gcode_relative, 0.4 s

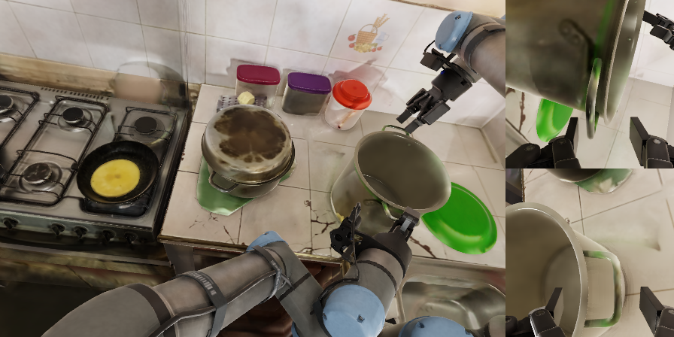R 484 -613 216, -14 55 -82, 80 -43 -42, 70. L 230 -453 215, 47 -82 -32, 33 -17 93, 47. Camera 80 3 751, 52 -26 -81, -27 -95 13

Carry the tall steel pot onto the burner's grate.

T1 G91 G1 X-0.6 Y4.7 Z-7.7 A0.0 B0.0 C0.0 S70.2
T2 G91 G1 X4.1 Y-7.3 Z-3.0 A0.0 B0.0 C0.0 S47.8
